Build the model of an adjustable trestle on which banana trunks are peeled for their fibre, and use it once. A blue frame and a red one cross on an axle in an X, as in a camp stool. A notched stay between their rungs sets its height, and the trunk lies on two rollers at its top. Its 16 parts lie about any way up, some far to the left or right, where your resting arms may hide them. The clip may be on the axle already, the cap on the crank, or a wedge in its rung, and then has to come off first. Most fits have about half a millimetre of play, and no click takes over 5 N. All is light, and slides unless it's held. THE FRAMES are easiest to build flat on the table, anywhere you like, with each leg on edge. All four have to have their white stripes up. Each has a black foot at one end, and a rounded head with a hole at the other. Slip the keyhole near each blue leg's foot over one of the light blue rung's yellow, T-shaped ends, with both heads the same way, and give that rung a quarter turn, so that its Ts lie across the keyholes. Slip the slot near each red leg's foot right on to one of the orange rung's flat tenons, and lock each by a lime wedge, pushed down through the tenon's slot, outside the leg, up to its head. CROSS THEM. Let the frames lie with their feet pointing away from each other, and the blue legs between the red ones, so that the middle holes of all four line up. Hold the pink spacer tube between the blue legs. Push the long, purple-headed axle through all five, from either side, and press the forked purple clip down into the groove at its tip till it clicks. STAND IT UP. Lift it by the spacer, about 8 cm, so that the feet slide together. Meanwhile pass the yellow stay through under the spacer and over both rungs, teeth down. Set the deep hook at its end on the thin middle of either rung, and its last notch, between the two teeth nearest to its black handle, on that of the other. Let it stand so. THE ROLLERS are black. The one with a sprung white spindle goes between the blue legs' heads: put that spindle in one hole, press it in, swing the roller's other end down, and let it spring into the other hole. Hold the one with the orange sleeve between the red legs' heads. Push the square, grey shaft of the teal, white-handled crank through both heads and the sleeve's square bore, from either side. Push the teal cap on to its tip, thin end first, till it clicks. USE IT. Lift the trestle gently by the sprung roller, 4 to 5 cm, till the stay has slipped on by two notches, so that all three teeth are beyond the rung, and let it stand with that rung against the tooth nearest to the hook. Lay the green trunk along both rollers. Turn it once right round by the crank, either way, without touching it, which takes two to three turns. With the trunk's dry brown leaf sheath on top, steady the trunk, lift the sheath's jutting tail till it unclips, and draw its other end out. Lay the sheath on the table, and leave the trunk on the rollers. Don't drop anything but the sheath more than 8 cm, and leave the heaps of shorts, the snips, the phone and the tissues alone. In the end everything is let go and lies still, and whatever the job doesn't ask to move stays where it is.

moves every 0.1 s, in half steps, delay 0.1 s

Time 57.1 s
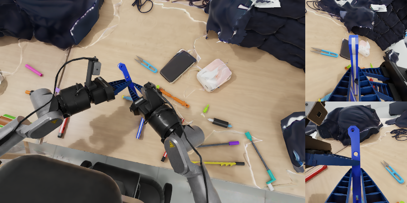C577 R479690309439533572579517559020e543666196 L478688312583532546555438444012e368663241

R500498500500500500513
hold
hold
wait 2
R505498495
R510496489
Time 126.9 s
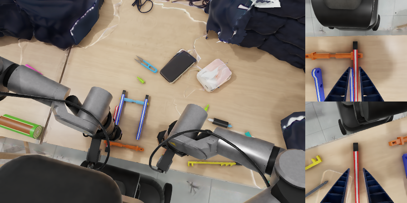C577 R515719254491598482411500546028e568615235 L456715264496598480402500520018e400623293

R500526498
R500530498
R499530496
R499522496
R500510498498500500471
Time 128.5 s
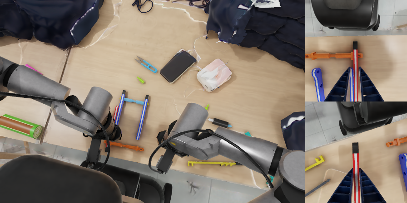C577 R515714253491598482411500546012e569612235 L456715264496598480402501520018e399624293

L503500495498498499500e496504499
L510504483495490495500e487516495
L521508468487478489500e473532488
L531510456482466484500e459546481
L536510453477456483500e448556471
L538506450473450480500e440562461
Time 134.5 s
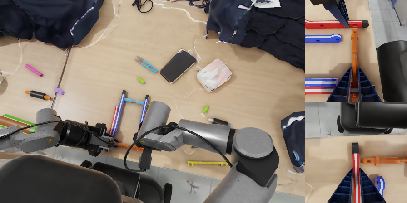C577 R495726256494598481402498520012e554628247 L463726258569571486480500402013e358652246

hold
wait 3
L498496500500502498490
L496494501501502496490
L493498506
L493502506
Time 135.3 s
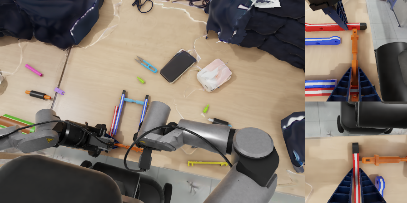C577 R495726256494598481402498520012e554628247 L463725257571569485479500402013e357652246

L495500505
L495500505
L497500505
L499500504
hold
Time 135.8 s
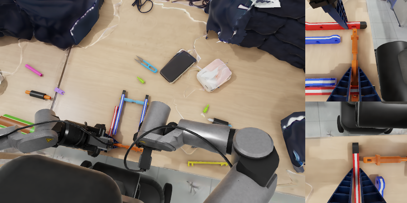C577 R495726256494598481402498520012e554628247 L462725257570570485479501402013e357651246

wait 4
R496500501
R492498500500502498490
R494498499
R495498503
R493498504
R493498504501500498490
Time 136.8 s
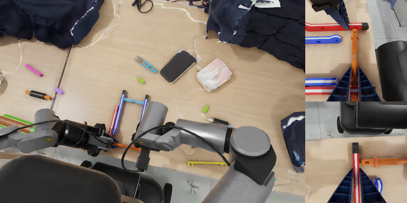C577 R493726255495598480402499521012e553628248 L462725257570570485479501402013e357651246

R493498506e489492513
R493498506e489490513
R493498506
R493498504
R491498504
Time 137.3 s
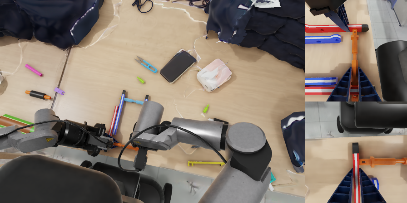C577 R491726256496598481402500521012e551627250 L462726257570570485479501402013e357651246

R490498502
R490498502
R488498503
R488498503
R488498503
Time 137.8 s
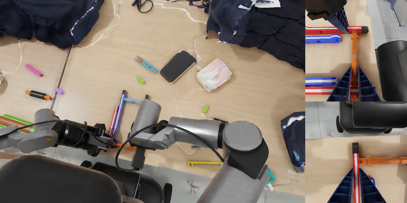C577 R489726256496598481402500521012e549628251 L462726257570570485479501402013e357651246

R488496503
R490496502
R490498502
R490498502
R490498502e490490511
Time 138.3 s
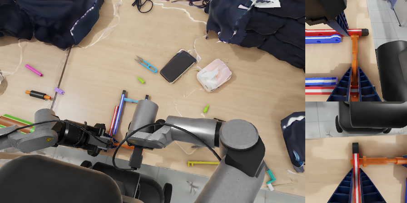C577 R487726257496598481402500521012e547628252 L462726257570570485479501402013e357651246

R490498502e490490511
R492498502
R492498502
R496498501
hold
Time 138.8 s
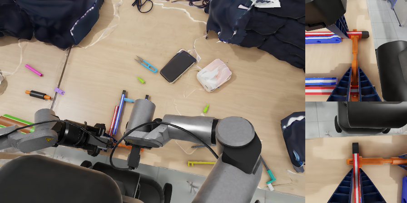C577 R486726257496598481402500521012e546627254 L462726257570570485479501402013e357651246

hold
hold
hold
R498498500500500500514
R498498500500500500507
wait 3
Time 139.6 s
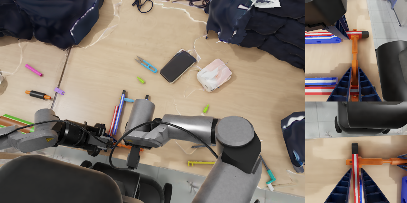C577 R486725257496598480402500521019e546626254 L462726257570570486479501402013e357651246

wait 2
R500456500
R500410500
R500436508
R502482508
hold
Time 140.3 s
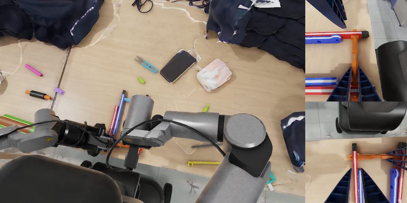C577 R485714257495598481402500521019e548621255 L462726257570570486479501402013e357651247

hold
L500502502
L501502504
hold
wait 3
L502500500500500500514
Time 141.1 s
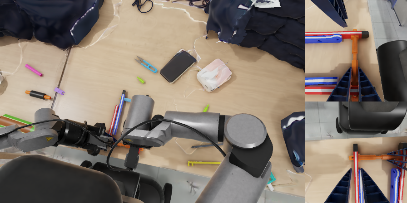C577 R486714257496598481402500521019e548621255 L462726258570570486479501402013e357651247

L502500500500500500513
L500500500500500500509
hold
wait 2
R500456500 L500456500
R500412500 L500410500
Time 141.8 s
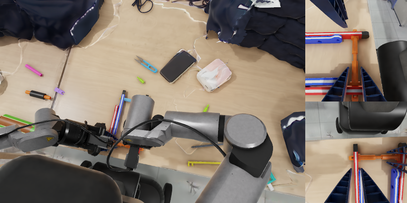C577 R486713257496598480402500521019e548620255 L463724258570570485479500402024e357651247

R496422511 L497438503
R496456511e498450509 L495484503
R497468505e496452509 L492502502
R502468508 L492502502
R501470506 L494502501
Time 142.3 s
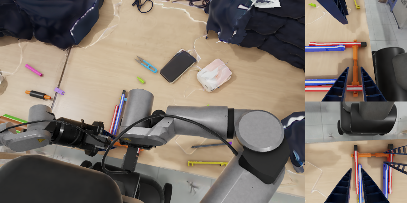C577 R486698257496598480402500521019e549608256 L463714258571569485479501402024e355648248

R499470504 L494502501
R497470505e497462503 L496502501
R497476505e495460503
R502480508502500500521
R501480504500500500521
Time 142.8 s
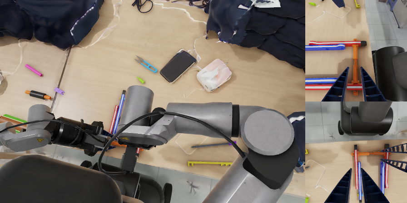C577 R486692257495598480402500521027e549601256 L463714258570570486479501402024e354648248

R499480504500500500512
R499480504
R499482504e496470499
R499484504e494468499
R501486506
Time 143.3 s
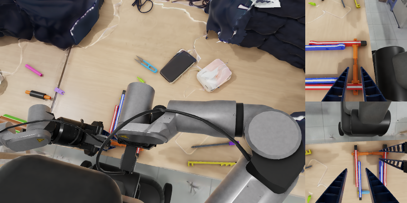C577 R486688257495598479402500521039e549598256 L463714258570570486479501402024e354648248

R499488502
R499488502
R499488502
R499488502
R499488502e496478499
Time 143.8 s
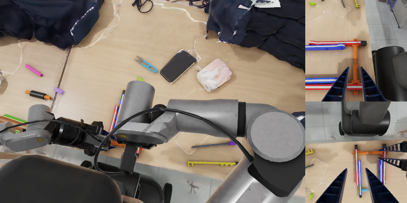C577 R486685257496598479402500521039e549594255 L463714258570570486479501402024e354648248

R499488504e496476499
R501488504
R499490502
R499490502
R499488504
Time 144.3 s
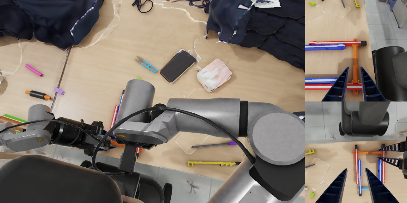C577 R486683257496598479402500521039e548591255 L463714258570570486479501402024e354648248

R499488502
R499492502
R499496502e496488499
R499496502e496488499
R499498504
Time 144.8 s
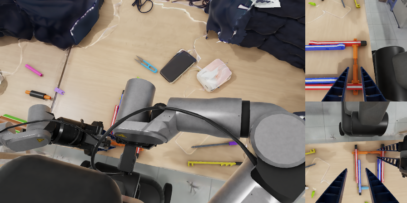C577 R486682257496598480402500521039e548590255 L463714258570570486479501402024e354648248

hold
R491500506503502503500e500502500
R471504517502512510500e503516503
R444510534502524518500e503538505
R422512553500534529500e506560507
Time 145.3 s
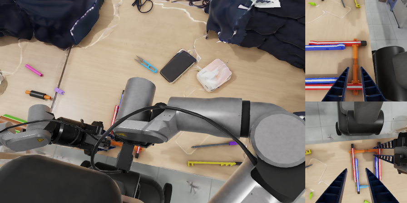C577 R480683261488598482405493530039e549594255 L463714258570570486479501402024e354648248

R407512567498544535500e507576504
R403510584497558540500e508592498
R408508599492566545500e508602490
R426508614487574548500e508610480
R454516628482582547500e505614468
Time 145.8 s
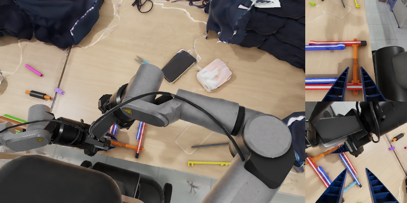C577 R459684282451587495436468569039e551613254 L463714258570570486479501402024e354648248

R485526631480586546500e503614458
R524542628475588543500e502610446
R558560616472588539500e498602439
R584578597471586535500e495592433
R599588572472578531500e492580432
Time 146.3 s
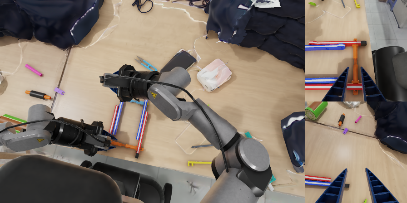C577 R463694315431565530518475595039e551639242 L463714258570570486479501402024e354648248

R605592545473568525500e491566436
R598586524477556518500e492550446
R576568511484542512500e492536459
R544542504490524509500e494520475
R515516501497508505500e496508491
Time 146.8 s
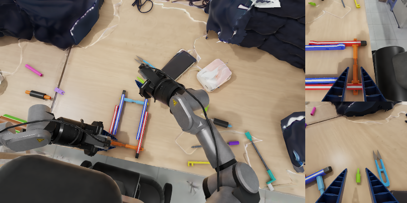C577 R487714324441562552566500575039e550653229 L463714258570570486479501402024e354648248

hold
hold
hold
hold
R500510502500502500490
R500524502500500500490
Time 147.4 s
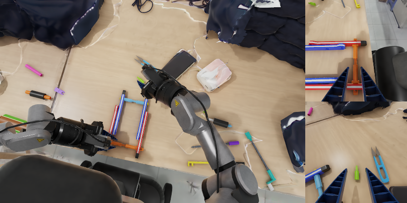C577 R487715325441561553567500574035e549654228 L463714258570570486479501402024e354648248

R500532498498500500494
R500532498
R500528498
R500528498
R500530500
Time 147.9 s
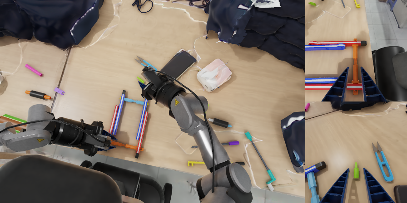C577 R487722325441562552566500575030e546656228 L463714258570570486479501402024e354648248

R500530500
R500520500
R500508500500500500470
R500500500500500500470
R502500500500500500484
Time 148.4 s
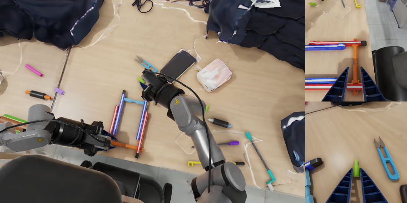C577 R487726325441562552566501575013e543658229 L463714258570570486479501402024e354648248

R500500500500500500489
R500500500500500500489
R502500500500500498489
R502454500
R500408500
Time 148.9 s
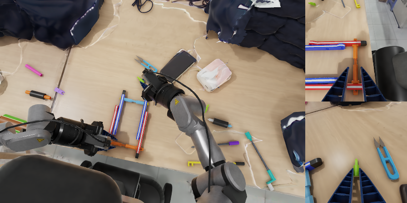C577 R487724324442563552567502574011e546656229 L463715258570570486479501402024e354648248

R499382504
R499384502
R501382504
R501380504
R499428504
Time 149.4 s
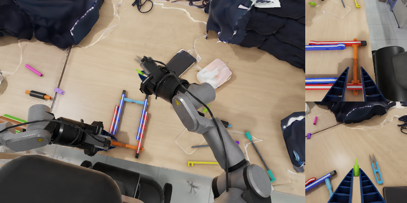C577 R487697324441563551567502574011e555648229 L463715258570570486479501402024e354647248

R501476504
hold
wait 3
L483502524499494502500e495490503
L442504587496480511500e480468511
L394496662498460517500e467442516
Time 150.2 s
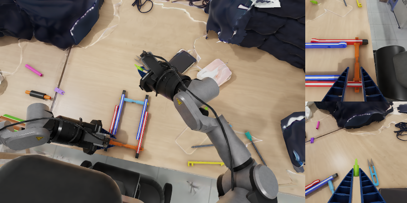C577 R487691325441562552567500575011e557645230 L457715265569572488485498401024e352643249

L364466710500448516500e461422517
L361430715503446512500e462416515
L384412683507456504500e472426513
L428430613506472501500e483450506
L471470544504490501500e494480501
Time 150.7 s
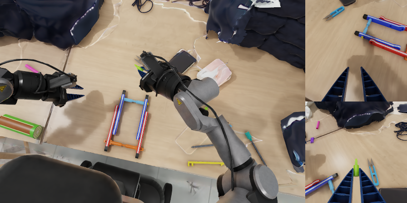C577 R487691325441562552567500575011e557645229 L428700311562577516525500403024e345628252

L495494505
hold
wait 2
R493500496497500503490e499500502
R473506482485500508490e496494511
R450510460470500511490e494486526
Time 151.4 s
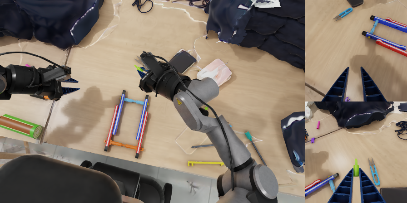C577 R486692324440563550567504574011e557644230 L427699311562577517526501403024e344626252

R435512441455498510490e490478537
R429510424446498508490e486472546
R435510413442502505490e487468548
R449510403438502498490e484464547
R463506402440502491490e482462547
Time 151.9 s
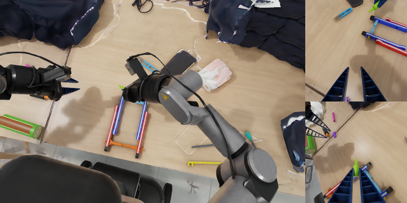C577 R470697300436576513567547558011e555638240 L427699311562577517526501403024e344626252

R478502415448506487490e483462541
R491500426455506484490e485466534
R499498443466504485490e488474527
R499496469482502492490e491482516
R500498490493500497490e496492507
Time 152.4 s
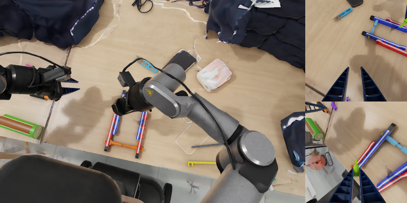C577 R467697283445582487575556534011e552631248 L427699311562577517526501403024e344626252

hold
hold
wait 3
R500508490493502496490e495498505
R505530462474506485490e483498514
R518554426455512474490e470496523
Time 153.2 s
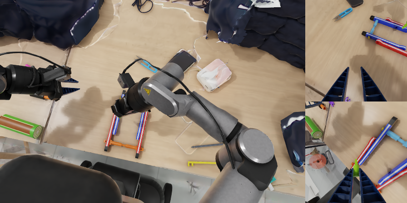C577 R468698281447583482578556530011e550630249 L427699311562577517526501403024e344626252

R533566404441518460490e462492531
R555562399438522447490e453488536
R567550410445522439490e450486534
R572534430453522439490e453486529
R565520452467518448490e462488523
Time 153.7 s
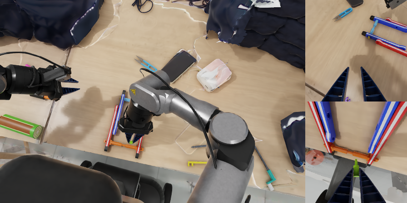C577 R480712257476581446597522490011e540628257 L427699311562577517526501403024e344626252

R544510476484510467490e478490513
R517504492495504487490e491496506
hold
hold
hold
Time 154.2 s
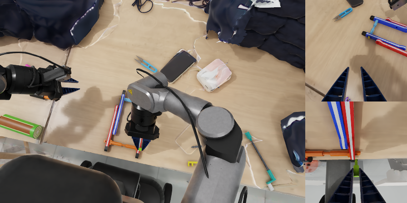C577 R487714252488578439598500481011e535626260 L427699311562577517526501403024e344626252

hold
R502504500
R504506499
R502506500
R502508500e486484511
R500510500e482482512
R507506504
R500506502
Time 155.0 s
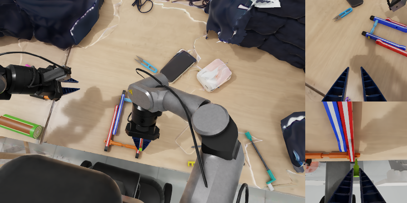C577 R487716252488578439598500481011e534624261 L427699311562577517526501403024e344626252

R496506501
R496504499
Re493496504
Re493496504
hold
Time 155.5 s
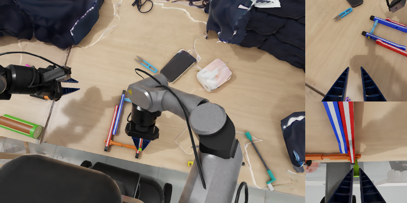C577 R487717252488578439598500481011e533624261 L427699311562577517526501403024e344626252

hold
R500504500498498500490
R500508500
R500510498
R500510498
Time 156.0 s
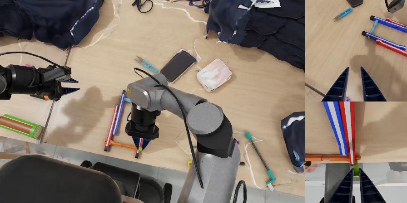C577 R487718252488578438598500482011e532625261 L427699311562577517526501403024e344626252

R500510500
R500510500
R502512500
R501512498
R501508498
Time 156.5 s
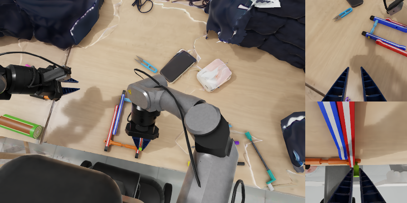C577 R487720252488578438598501482011e531626261 L427699311562577517526501403024e344626252

hold
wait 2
R500502500500500500514
R500502500500500500511
R500502500500500500508
hold
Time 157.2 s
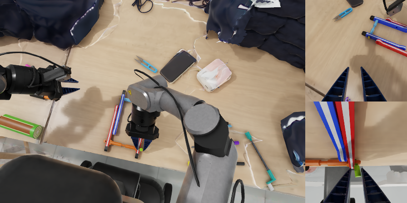C577 R487721252488578438598500482021e531626261 L427699311562577517526501403024e344626252

hold
hold
R500466500500500500518
R500430500500500500518
R501446506502500501510
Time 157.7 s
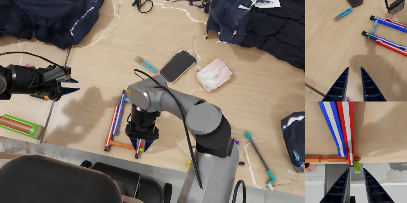C577 R487714251488577437598500482038e532624261 L427699311562577517526501403024e344626252

R501482506
hold
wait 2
Re500500500
R501500504500498502500e500500500
R503500505501494506500e502500500
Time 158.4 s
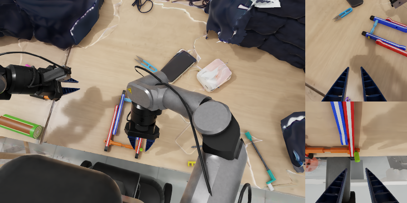C577 R487712252488578438598502483039e535621262 L427699311562577517526501403024e344626252

R506502507504492507500e506500499
R508502508504490509500e507500496
R508504508505488511500e509502496
R511506512507486513500e511502495
R513506513508484515500e515502494
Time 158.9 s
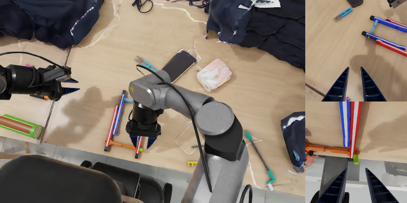C577 R489713254487579440599510492039e536621261 L427699311562577517526501403024e344626252

R513506513508482517500e515502492
R516506515510480518500e517500492
R518508516511478520500e519500492
R521508518511476520500e519502492
R521508520513474520500e518502490
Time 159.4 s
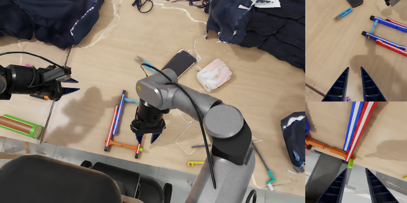C577 R493714258485582445595528516039e540621259 L427699311562577517526501403024e344626252

R524508523515472521500e520500489
R523508521515470521500e520500489
R527510520515470521500e520502487
R528508522515468521500e522502487
R530508524517466519500e522502487
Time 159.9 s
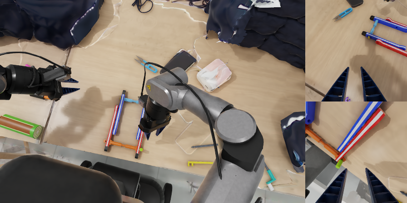C577 R500716265483587453579540547039e546621256 L427699311562577517526501403024e344626252

R531508526517466519500e522500487
R533508525517464519500e521500485
R537508526519464518500e523498484
R537506526519462518500e525498482
R540506523518462514500e523500482
